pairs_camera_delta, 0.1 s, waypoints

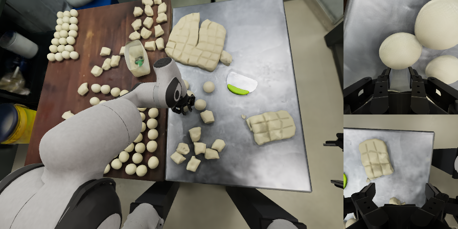R 418 125 358, 17 19 97, -1 98 -20, 85. L 81 -20 745, 35 50 79, 85 -53 -4, 28. Camera 763, -17 -21 -96

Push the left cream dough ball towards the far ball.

L: position x=-14 y=-30 z=+22 rotation rx=+1.2 ry=-0.3 rz=+1.8
